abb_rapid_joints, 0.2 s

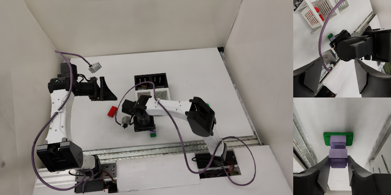R joints 61 119 96 -68 0 -29, 189 9 66, -1 -1 -100, 100 1 -1, 31. L joints 3 81 85 -71 56 11, 261 181 285, 26 -82 -51, -47 -57 67, 62. Camera -184 49 966, 53 -3 -85, -10 -100 -2
T_ROB_R: MoveAbsJ [61.5,119.4,96.2,-67.6,-0.1,-29.0], vmax, fine, tool0;
T_ROB_R: g_MoveTo 31.1;
T_ROB_L: MoveAbsJ [2.9,80.7,84.8,-71.1,56.1,10.9], vmax, fine, tool0;
T_ROB_L: g_MoveTo 62.3;

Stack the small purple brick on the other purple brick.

T_ROB_R: MoveAbsJ [61.5,119.7,95.0,-66.3,-0.2,-28.6], vmax, fine, tool0;
T_ROB_R: g_MoveTo 20.0;
T_ROB_L: g_MoveTo 63.4;
